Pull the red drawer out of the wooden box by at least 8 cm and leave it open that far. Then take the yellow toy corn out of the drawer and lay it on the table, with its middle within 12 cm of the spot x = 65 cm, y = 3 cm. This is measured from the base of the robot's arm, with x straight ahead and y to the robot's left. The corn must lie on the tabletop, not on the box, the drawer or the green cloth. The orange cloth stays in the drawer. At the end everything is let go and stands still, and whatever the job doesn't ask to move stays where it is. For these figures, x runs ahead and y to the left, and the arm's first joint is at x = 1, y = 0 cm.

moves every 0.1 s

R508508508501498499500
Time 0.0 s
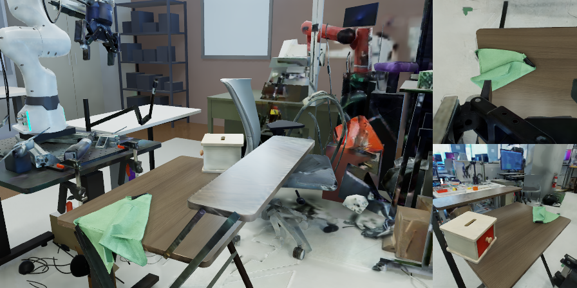C515 R414509502498597476546522586087e325409587

R516517515501496498500
R525525523502495497500
R530530529503494496500
R531531530503494496500
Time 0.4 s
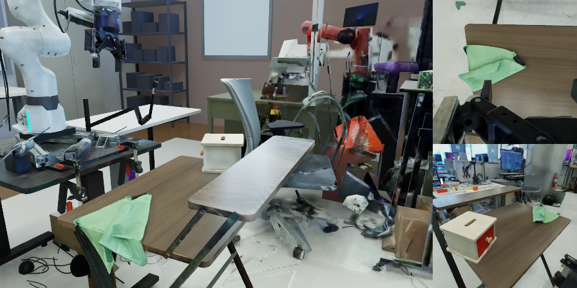C515 R420515508501597478542520589087e327409585

R532531530503494496500
R532530530503494496500
R532530530503494496500
R524522521502496496500
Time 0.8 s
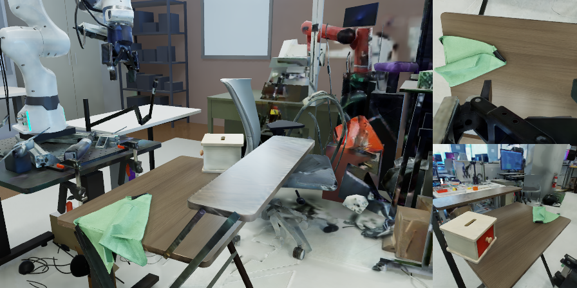C515 R428524516505598480536517592087e332408582

R524522521502497496500
R525523523503496496500
R529526527503495496500
R523521522503496497500
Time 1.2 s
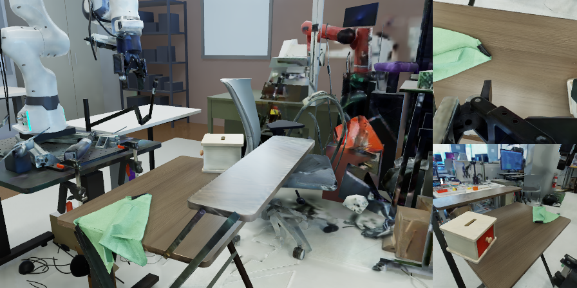C515 R435531522509598482532514594087e337409579

R524522523503496497500
R526524523503496496500
R530527527503495496500
R524521521502497497500
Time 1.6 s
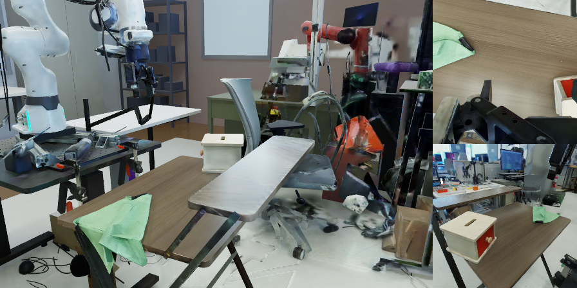C515 R441538528513598485527512596087e343410576

R525522522503497497500
R527523523503496496500
R532525525503495496500
R527519520502496497500
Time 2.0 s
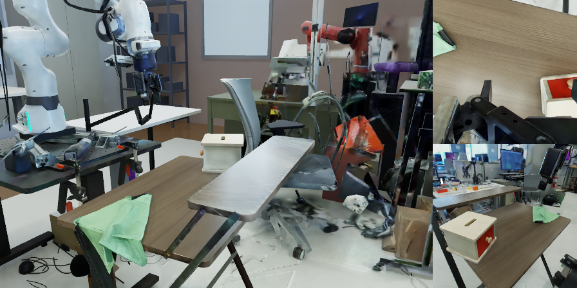C515 R447545535516598487522509597087e350411574

R529521521503496497500
R531522521503496497500
R535526525503495496500
R529520519502496497500
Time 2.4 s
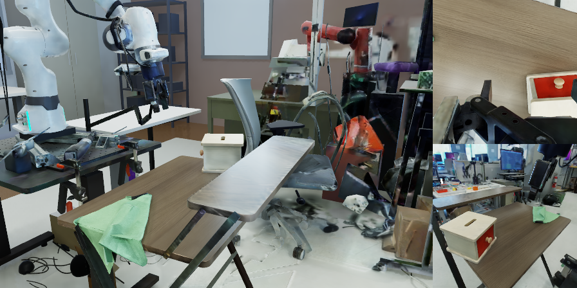C515 R453551541519598490518506598087e357414571

R530523520502496497500
R532524521502496497500
R535527524502495496500
R529521519501496497500
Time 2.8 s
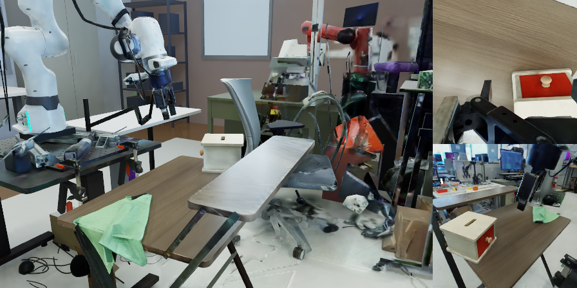C515 R460558548522597494513504599087e364417568

R529521519501496497500
R528520517501496497500
R528518516501496497500
R526517514501496497500
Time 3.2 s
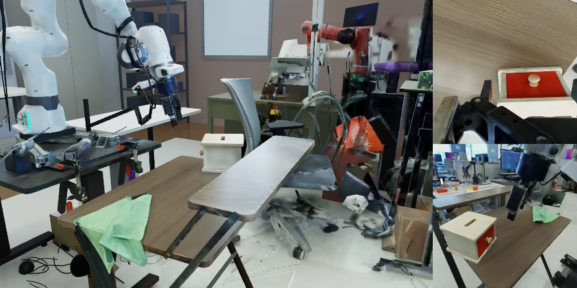C515 R465564553524597496509502600087e371421566

R522514511501497498500
R520512509500497498500
R518509508500498498500
R517507508500498498500
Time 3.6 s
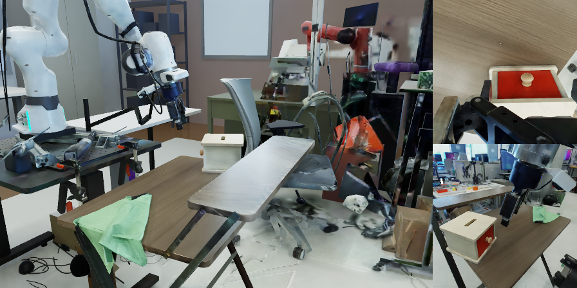C515 R469568556525597498507500600087e376424565

R515506507
R515506506500498498500
R514506505
R514506505
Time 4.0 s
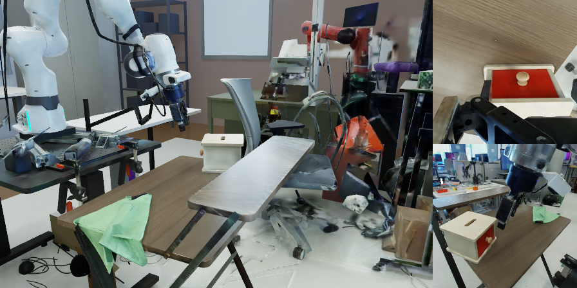C515 R471570558526597499506500600087e378426565

R512504504
R511502503
R509500501
R508499500
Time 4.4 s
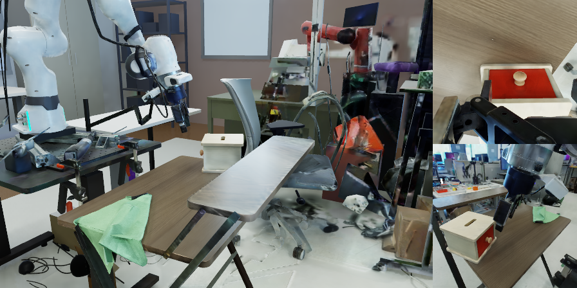C515 R472571559526597499505499600087e379427565

R508499499
R507499499
R506500499
R504501499
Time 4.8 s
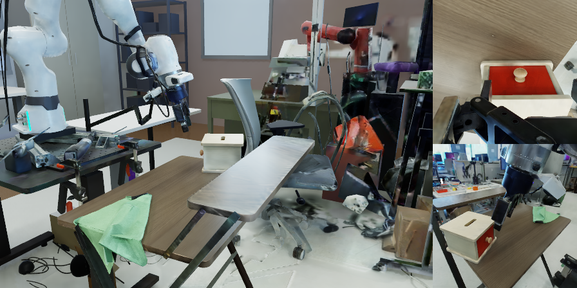C515 R473570559527596499505500600087e379427565

R502501500
hold
hold
hold
hold
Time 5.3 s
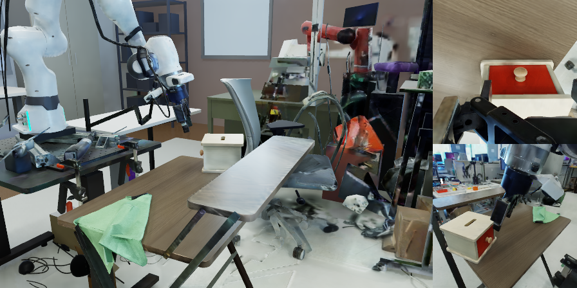C515 R473571559527596498505500600087e380428565

R504511500500500498486
R508522500500500496486
R512536501500500495470
R515546502500500495480
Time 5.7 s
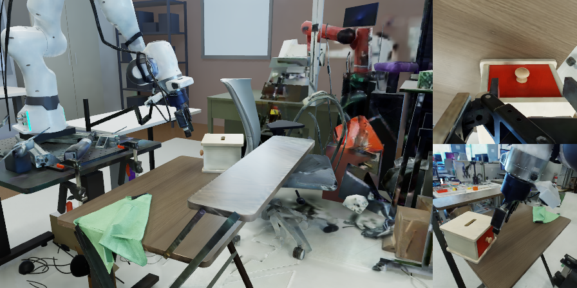C515 R475576558531595498505500600069e384431565

R513538501500500496482
R515532501500500497484
R516526499500501498493
R518521498500501498494
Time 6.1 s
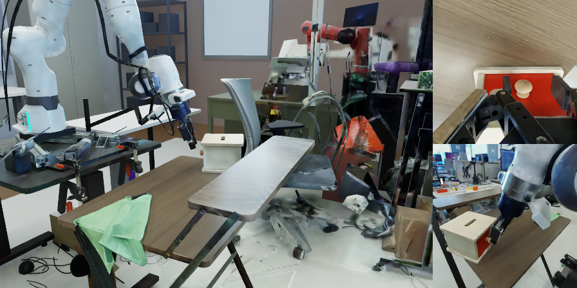C515 R478586559533594498505500600050e392439565

R519520498
R519519498
R518518498
R513513499
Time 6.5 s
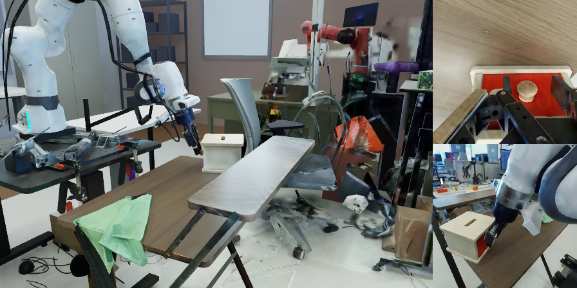C515 R483591559534594498505500600049e396444565

R509508499
R505504499
R503501499
R502500499500501500460
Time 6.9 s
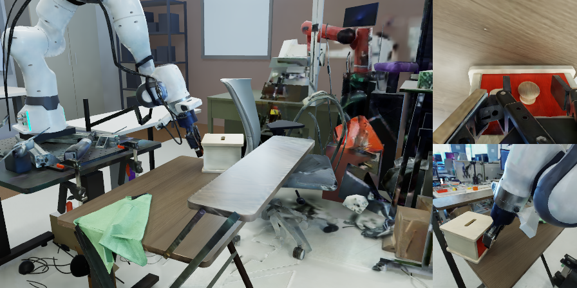C515 R484593559534594498505500600048e397446565

R501499499500501500460
R500500499500501500460
R500500500500501500462
R500500500500500500471
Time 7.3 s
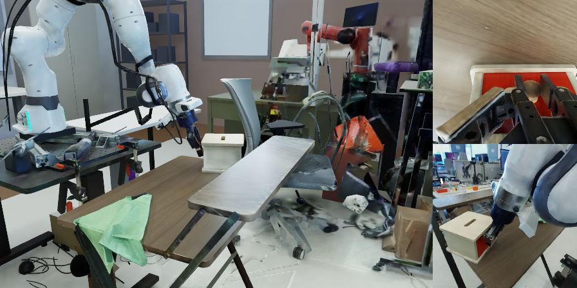C515 R484592558534594498505501600024e397446565

R500500501501500500476
R500500501501500500476
R500500501501500500476
hold
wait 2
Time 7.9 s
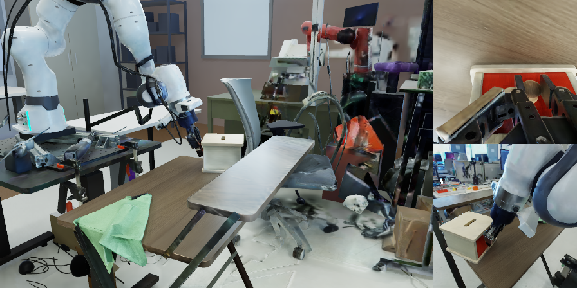C515 R485593558534594498506500600024e397446565

hold
R491500500
R482500501
R467500502
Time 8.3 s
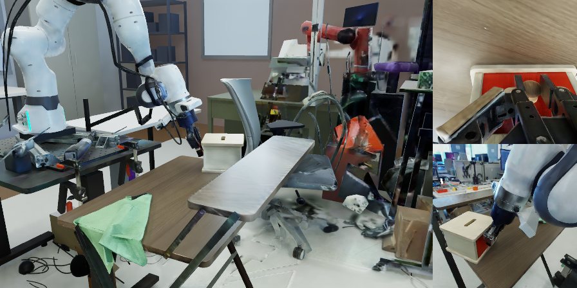C515 R484593558535594498506500600024e397446565

R452500502
R455500502
R447500502499500503490
R443500502499500503490
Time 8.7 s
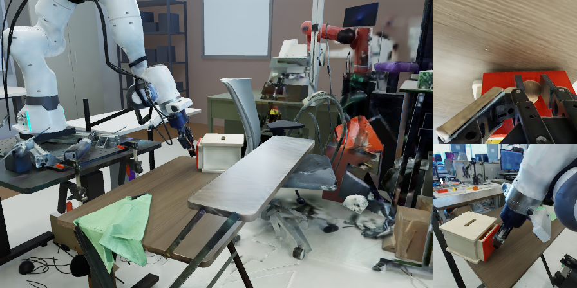C515 R476593559537593499506499600024e395444565

R451500501499500503490
R447500501499500503490
R443500501498500504490
R445500501498500503490
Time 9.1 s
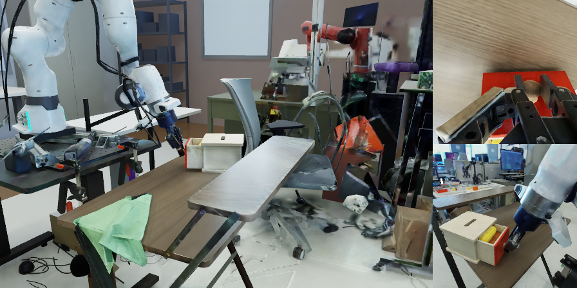C515 R465593560537593499506498600024e394441565

R448500501498500504490
R460499500498499503490
R472498499498499503490
R481497498
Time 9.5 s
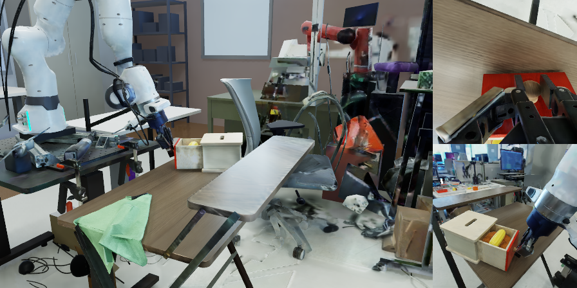C515 R457594561536593499506499600024e393440566

R486496498
R488496498
R488496498
R490496498499500502521
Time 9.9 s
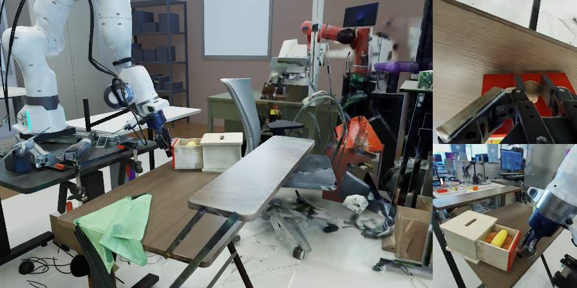C515 R455594561535594499505499600024e393439567

R493495498499500501521
R497496498499500500521
R500497500500500500514
R502498502500500500506
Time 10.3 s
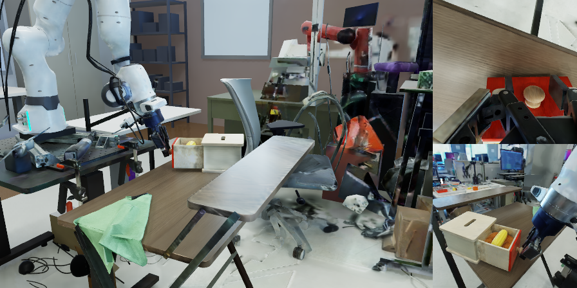C515 R453593560534594498505501600045e392438568

R503499502
R502500502
R502501502
R502501501
hold
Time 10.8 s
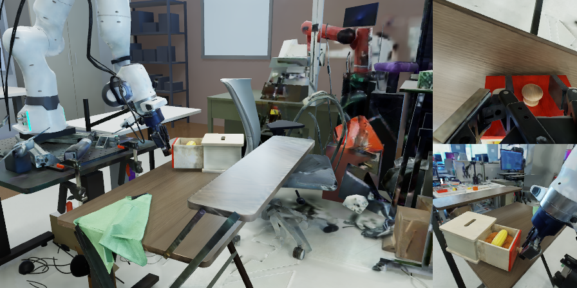C515 R453592560534594498505501600045e391438568

R502501500
R502500501
R494484501501500501500
R486468501501500503500
R493447501501500507500
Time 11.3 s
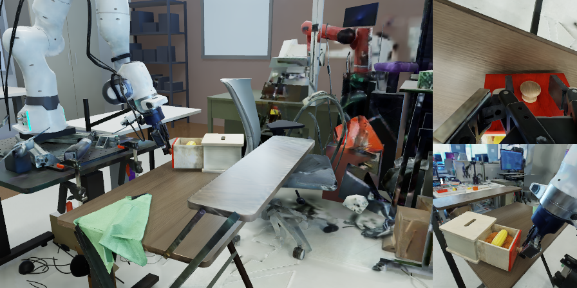C515 R453590560532595498505501600045e388434568

R500431499501500510500
R516438497501500511500
R527452492500500509500
R533472491499500508500
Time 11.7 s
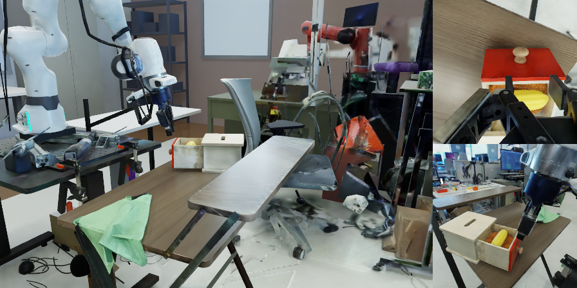C515 R457572561521598499505500600045e374423567

R532490494500500506500
R530501496501500505500
R528506496502501504500
R526509496502501503500
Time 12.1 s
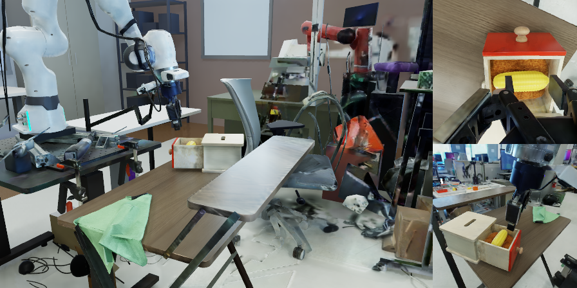C515 R464568560516599498505501600045e374423566

R524510495502501502500
R521510495
R518509496501501502500
R517508496
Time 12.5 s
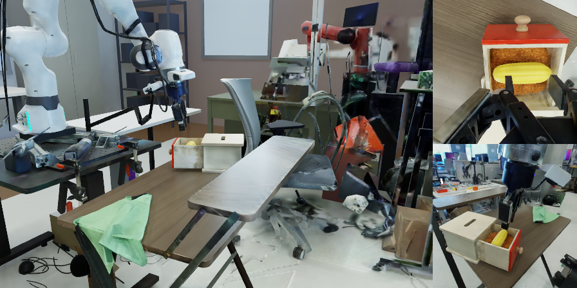C515 R468568560514599498505501600045e376425565

R517508496
R517507497501500501500
R514508497
R511509497
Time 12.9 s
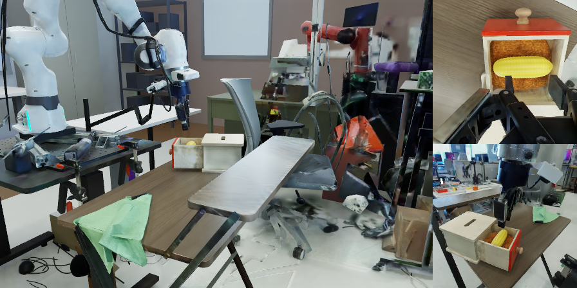C515 R471568560512599498505501600045e378426565

R509509497
R507509497
R507508497
R506508497
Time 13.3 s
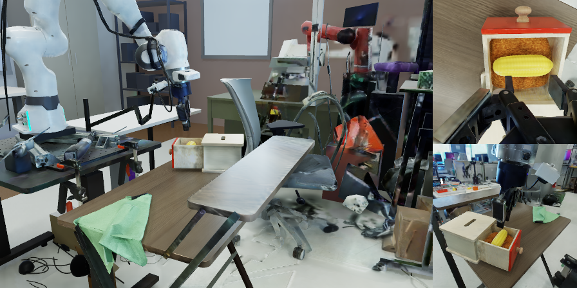C515 R472568560512599499505501600045e378426565

R506507497
R504506497
R503503497
R501501498
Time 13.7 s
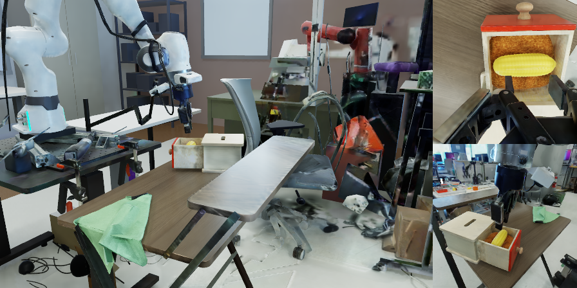C515 R473570559512599499506500600045e380428564

hold
R499498500
R499498501
R499498501
R499498500
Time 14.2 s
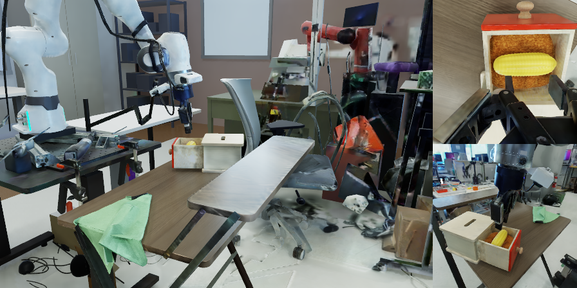C515 R473570559512599499505500600045e380428563

R499498500
R499498499
R499498499
R499498499
R499498500
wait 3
R498500500
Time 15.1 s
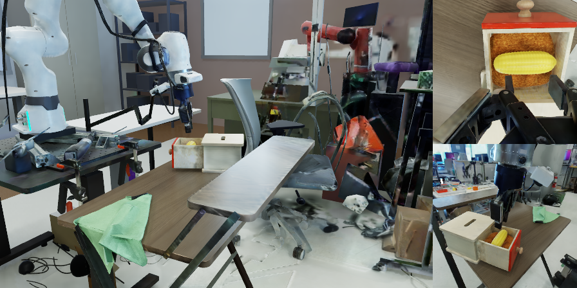C515 R473570559512599499505500600045e380428563

R498501500
R497501500
R498501500
hold
hold
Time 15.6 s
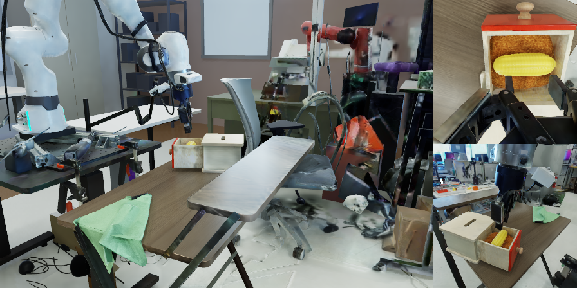C515 R473570559512599499505500600045e380428563

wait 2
R500500499499493500500
R500500499498486500500
R500500500497471500500
R500500500496460501500
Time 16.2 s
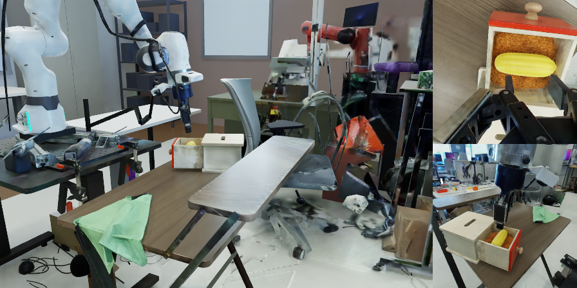C515 R473570559513599499487503599045e379428562

R500500500494449501500
R500502500493442501500
R500503501493439502500
R500505502493438503500
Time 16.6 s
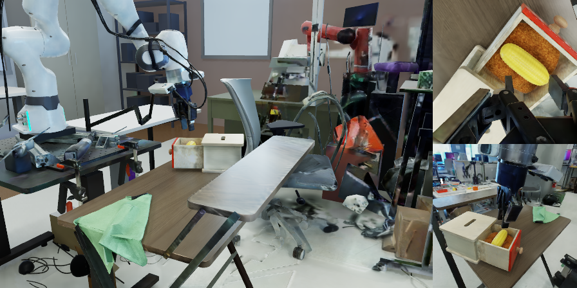C515 R472569559514599498435510576045e378428559

R501505502494444503500
R503506501495451502500
R505514502497460503500
R507523504497466503500
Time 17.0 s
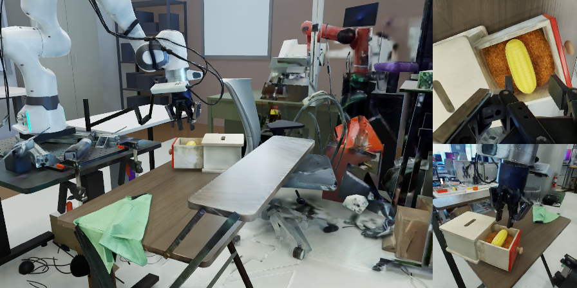C515 R471569559513599498407513535045e377429555

R509529505498471504500
R512532506499474504500
R514531504500480503500
R515528503500485503500
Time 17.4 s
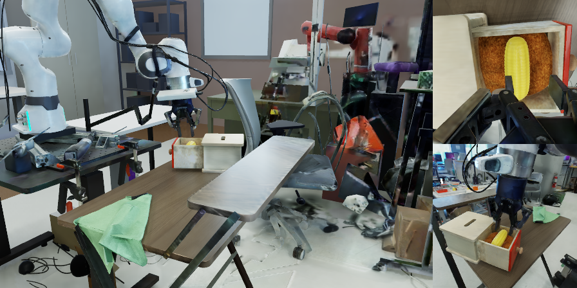C515 R471576560511599499401511511045e380433552

R514529502500491502500
R514530500500495502500
R513531499
R514531499
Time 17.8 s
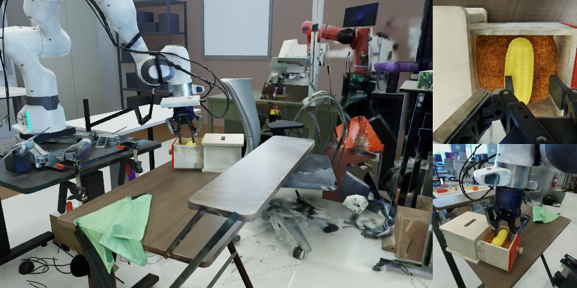C515 R471583560510600499401510505045e384437550

R514524500
R513518501
R512514501
R512510501
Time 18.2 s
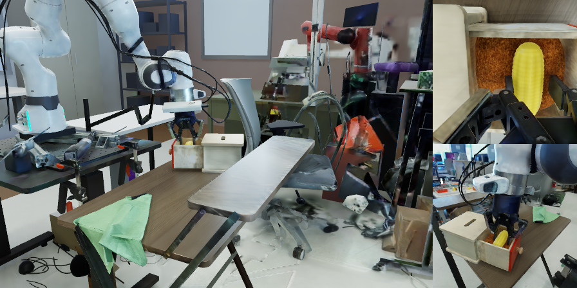C515 R472586560509600499400509504045e386440549

R511507501
R508505501
R504503500501501499460
R501501499500501500460
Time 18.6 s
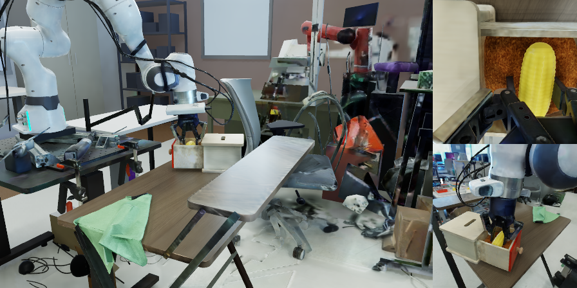C515 R475588560509600500401510504038e388442549

R499500499500501500460
R498499500500500500467
R498498500500500500471
R498498500500500500471
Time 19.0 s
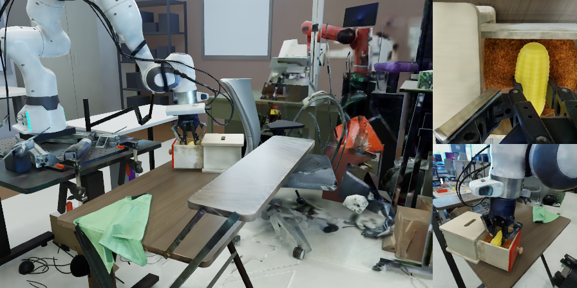C515 R475588560510600500401510504029e388442549

R498498500500500500471
R498498500
R498498500
R498498500
R498498500
R495494501
R492489501500500502490
R490481501
R489474501
R488468501
R487464500
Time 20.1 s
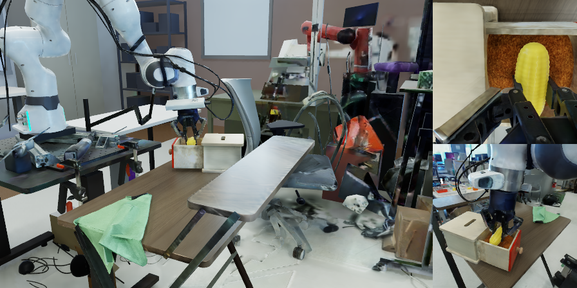C515 R475583560510599499401510505029e385439550

R486458501501500502490
R485453501501499501490
R485463500
R485476499
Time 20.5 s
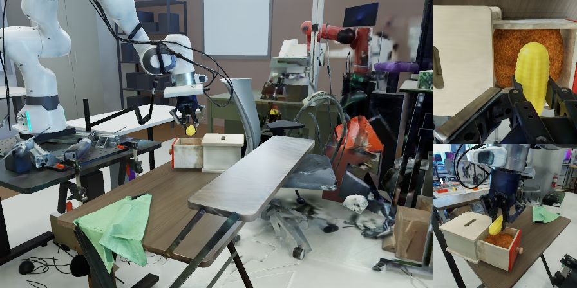C515 R475572560512599499401512506029e380433551

R486489500500499503490
R488496502501499503490
R490498502501499503490
R493498501
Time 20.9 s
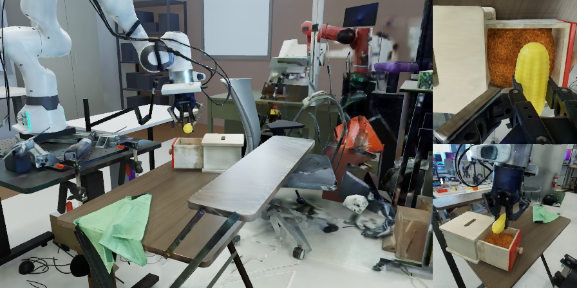C515 R472570561510599500401510505029e378431552

R496497499
R498497499
R500498500
hold
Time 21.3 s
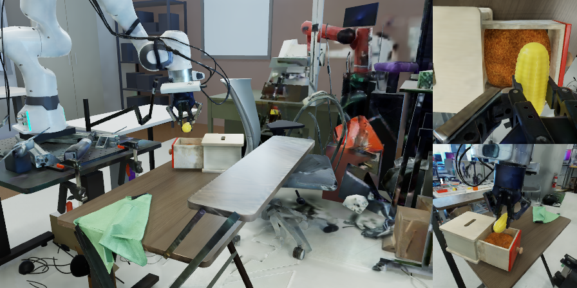C515 R471570560510600500401510505029e377430552

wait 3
R500501486
R500501473500500501490
R499501459
R501500450500500502490
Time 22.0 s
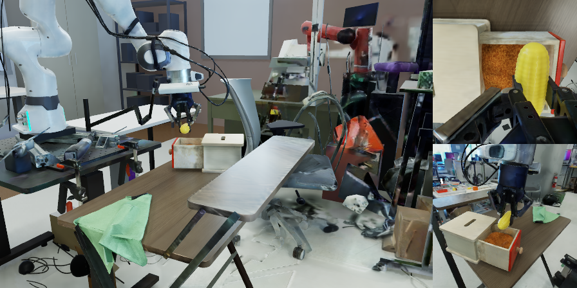C515 R470570553508600500400508505029e376430550

R503500449
R505501451501500502490
R507502453501500502490
R508505454501499502490
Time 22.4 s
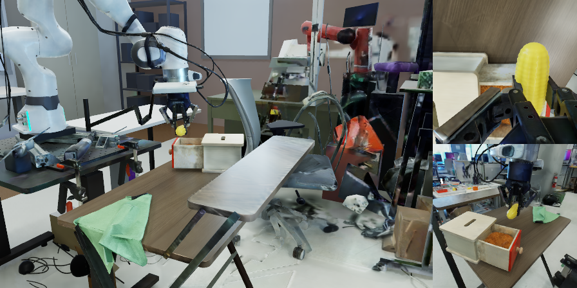C515 R468568538506600499400506505029e373430546

R509507453502499502490
R509509451502500502490
R509510450502500502490
R509513450502500503490
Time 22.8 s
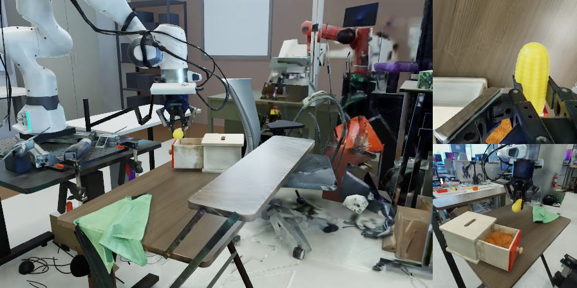C515 R467567524503600499400503504029e372433541

R509516450502500503490
R509519451502500503490
R510528454
R510536457
